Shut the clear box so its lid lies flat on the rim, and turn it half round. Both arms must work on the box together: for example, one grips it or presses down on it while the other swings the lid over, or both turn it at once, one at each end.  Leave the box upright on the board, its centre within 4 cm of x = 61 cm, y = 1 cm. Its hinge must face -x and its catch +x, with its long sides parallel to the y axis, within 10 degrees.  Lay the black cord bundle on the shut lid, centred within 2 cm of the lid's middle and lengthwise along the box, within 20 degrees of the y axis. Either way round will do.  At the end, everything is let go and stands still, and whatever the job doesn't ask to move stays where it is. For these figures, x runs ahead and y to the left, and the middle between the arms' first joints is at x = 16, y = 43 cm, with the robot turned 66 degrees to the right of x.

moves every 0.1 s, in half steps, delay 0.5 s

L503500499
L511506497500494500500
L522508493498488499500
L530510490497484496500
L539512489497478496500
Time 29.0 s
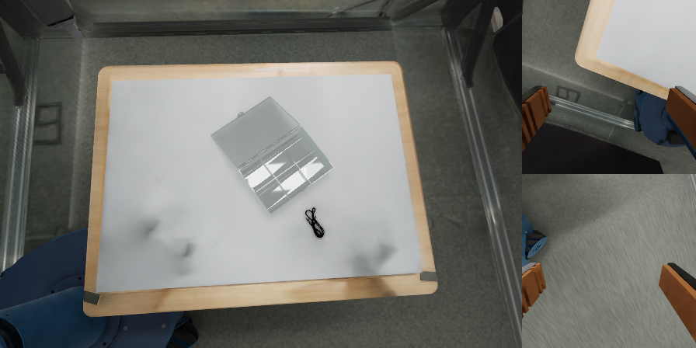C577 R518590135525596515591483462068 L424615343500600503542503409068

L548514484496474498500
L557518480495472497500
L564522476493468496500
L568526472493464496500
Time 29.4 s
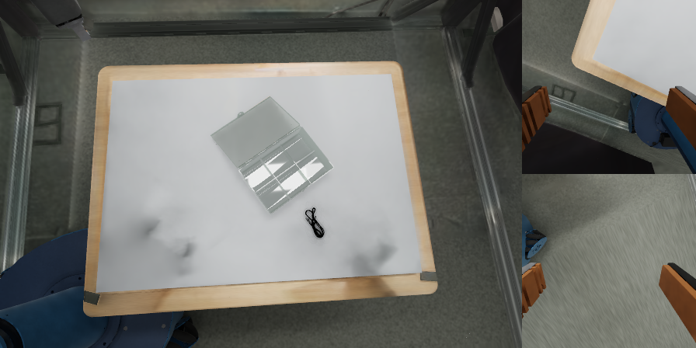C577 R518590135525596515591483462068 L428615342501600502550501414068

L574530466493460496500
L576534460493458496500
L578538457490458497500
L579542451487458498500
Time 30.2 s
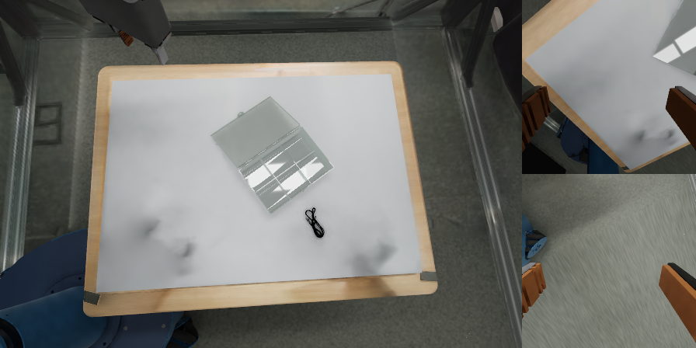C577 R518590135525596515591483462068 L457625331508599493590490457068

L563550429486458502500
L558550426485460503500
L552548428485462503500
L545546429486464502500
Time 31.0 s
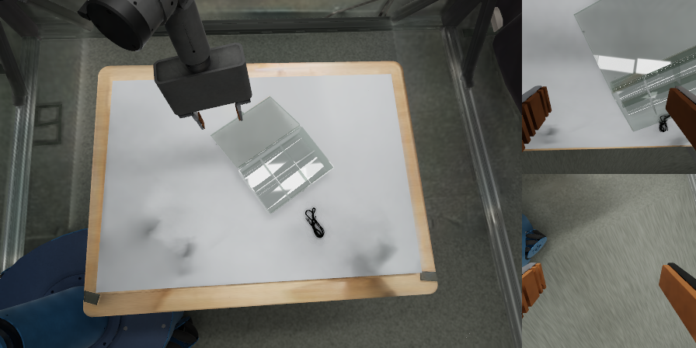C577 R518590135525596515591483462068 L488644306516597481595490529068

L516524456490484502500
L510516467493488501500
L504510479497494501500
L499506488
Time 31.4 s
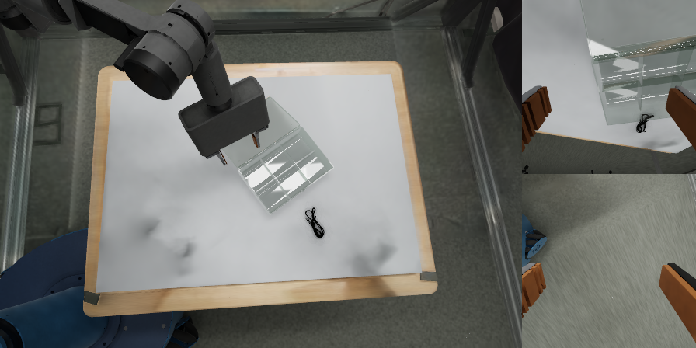C577 R518590135525596515591483462068 L495651295519595477586495550068

L499504493
L498502495
L496502494
L496504494
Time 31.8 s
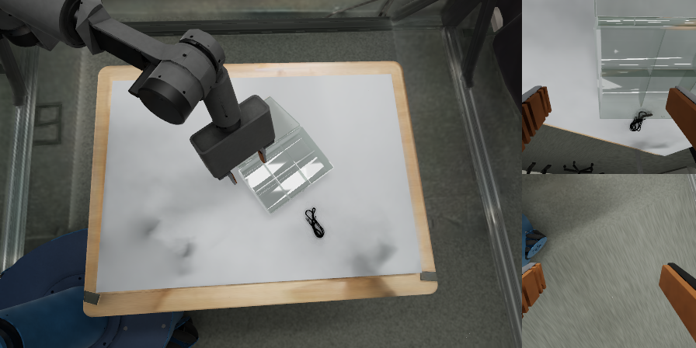C577 R518590135525596515591483462068 L499655287521594474580499561068

L498504495
hold
hold
hold
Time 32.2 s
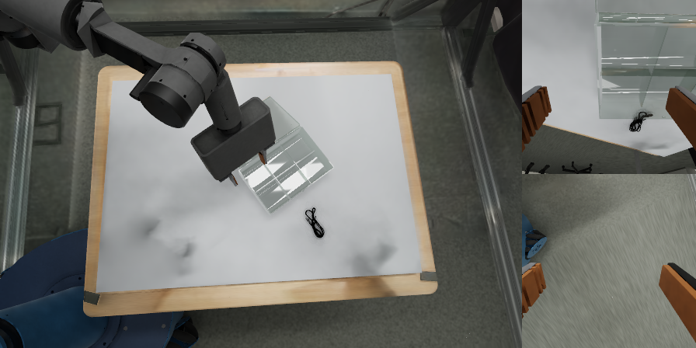C577 R518590135525596515591483462068 L499655287521594474579499561068

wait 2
R504500506500498500500
R511500522502492501500
R525500544504484505500
R535502567508478506500
R541508591510474507500
R548516612512470508500
R553530633515468510500
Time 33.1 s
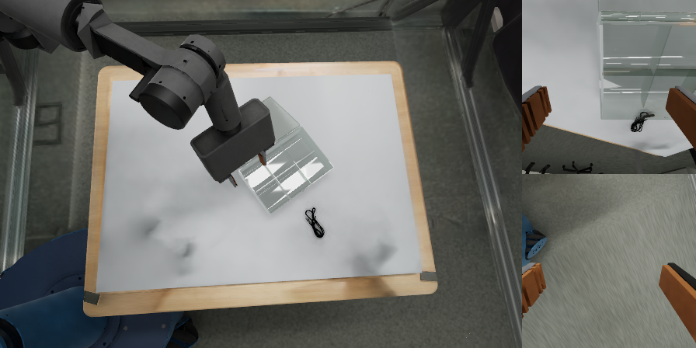C577 R520590137524596516592483464068 L499655287521594474580499561068

R553546651519470512500
R550562665521472511500
R544580673522472509500
R537598678525476508500
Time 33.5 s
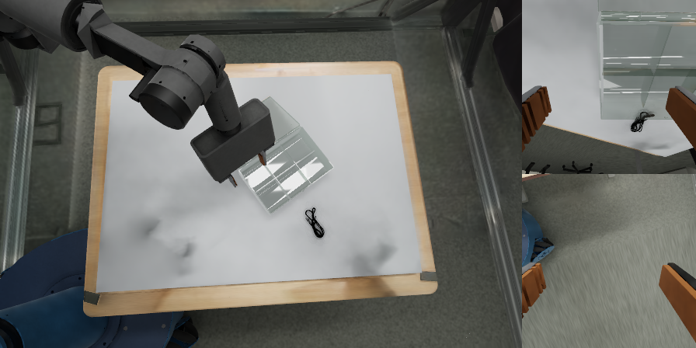C577 R529591156515595528598490482068 L499655287521594474580499561068

R525616675527484509500
R514628666525488508500
R502636654521492506500
R490638639520496506500
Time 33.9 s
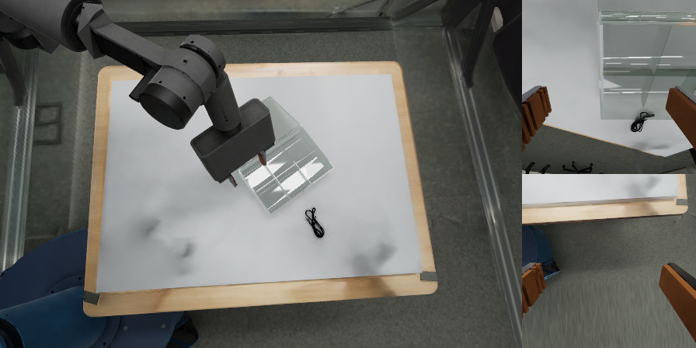C577 R541604191500589545600498504068 L499655287521594474580499561068

R479636620519500503500
R472626598514502503500
R470612577511504501500
R470592559506504501500
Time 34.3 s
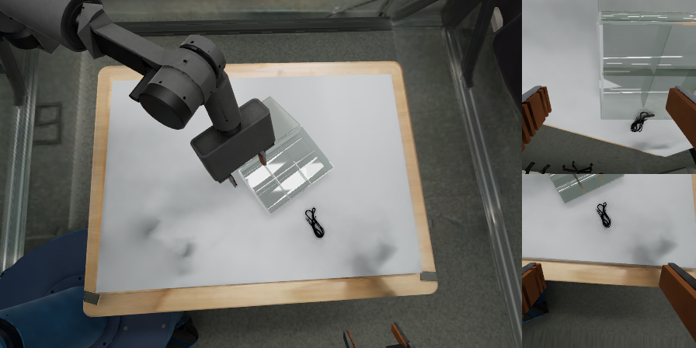C577 R546630228491579561599501514068 L499655287521594474580499561068

R474566538504504502500
R484536523
R494514508
hold
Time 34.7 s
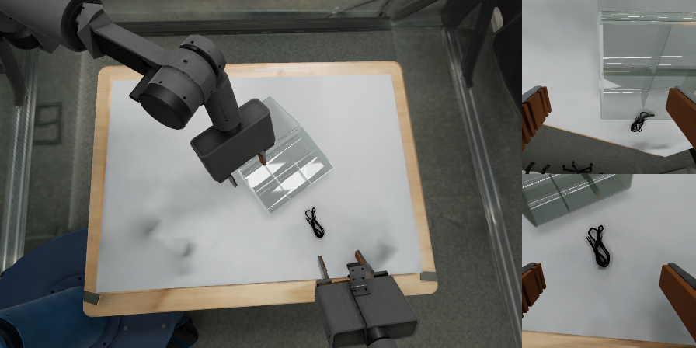C577 R542654248491571569599500513068 L499655287521594474580499561068

hold
hold
hold
R499506506501500498495 L499510497500500500495
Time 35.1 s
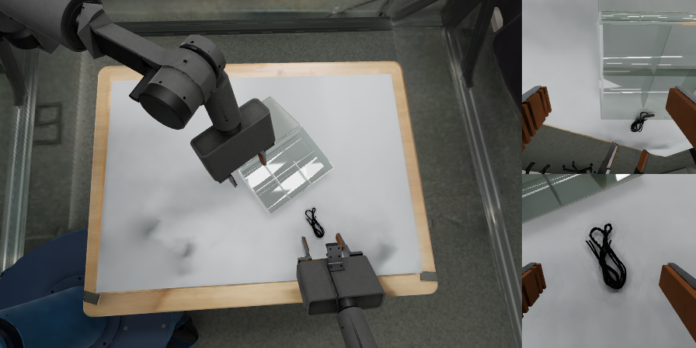C577 R538666255492569572599501511068 L499655287521594474580499561068

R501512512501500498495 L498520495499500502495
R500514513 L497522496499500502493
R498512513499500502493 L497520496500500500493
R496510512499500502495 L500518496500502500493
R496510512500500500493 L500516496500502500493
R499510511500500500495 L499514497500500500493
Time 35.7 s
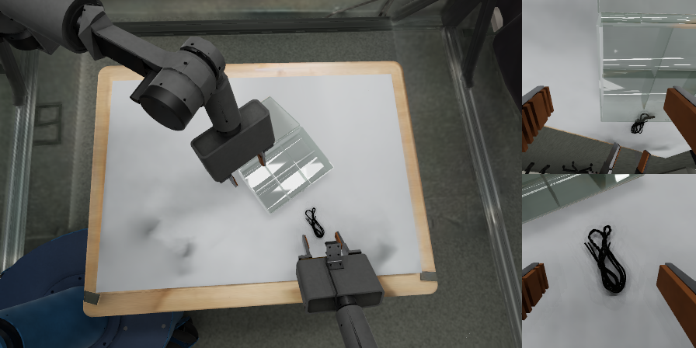C577 R539667256493569572599500510064 L499657286521594474580500561065

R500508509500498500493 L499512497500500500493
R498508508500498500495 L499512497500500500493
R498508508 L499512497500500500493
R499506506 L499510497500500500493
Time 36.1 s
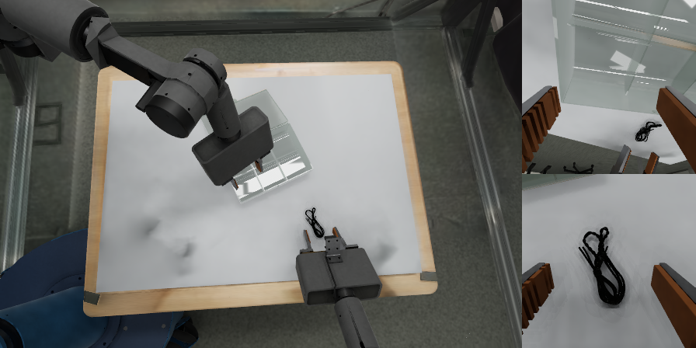C577 R539669259493569572599500510056 L498661285520594473580500560056

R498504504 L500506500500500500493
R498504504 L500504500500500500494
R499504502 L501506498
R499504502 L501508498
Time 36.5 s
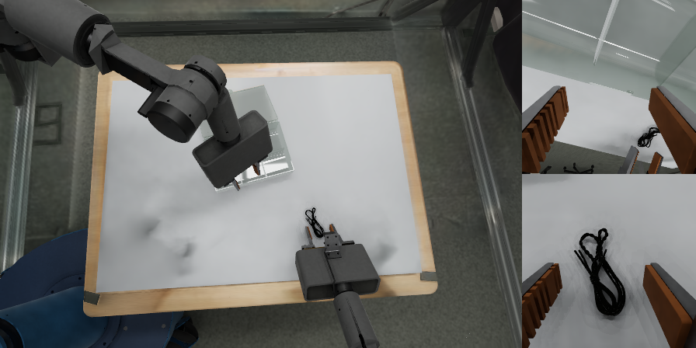C577 R539671260492569572599500511048 L498664285520594473580500560046

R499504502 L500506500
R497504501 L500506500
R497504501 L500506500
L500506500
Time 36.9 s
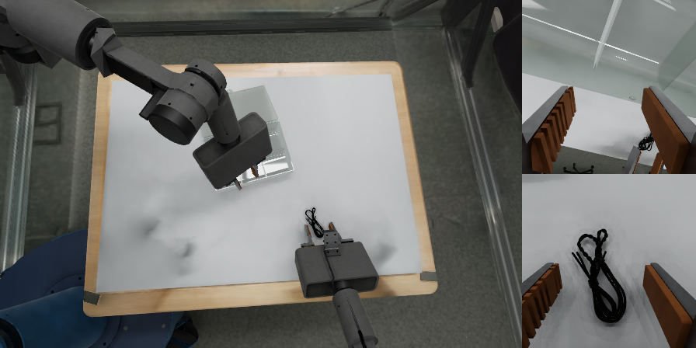C577 R539672261492569572599500511048 L498666284520594473580500560038

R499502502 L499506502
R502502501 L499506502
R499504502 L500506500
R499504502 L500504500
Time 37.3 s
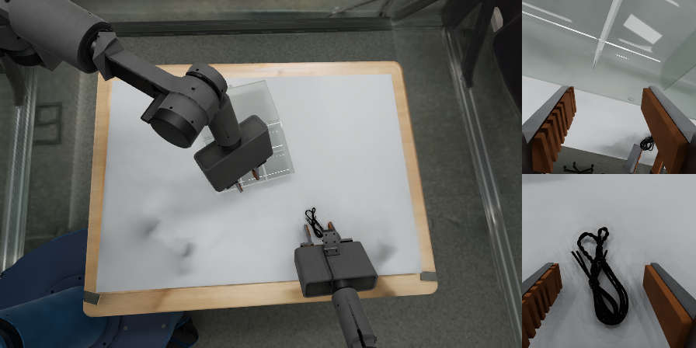C577 R539673261492569572599500511048 L499666283521594473580500560038

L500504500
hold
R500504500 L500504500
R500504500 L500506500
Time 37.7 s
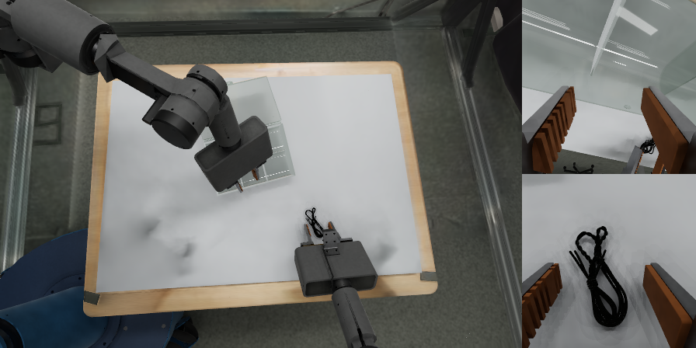C577 R539673262492569572599500511048 L499667284521594473580500560038

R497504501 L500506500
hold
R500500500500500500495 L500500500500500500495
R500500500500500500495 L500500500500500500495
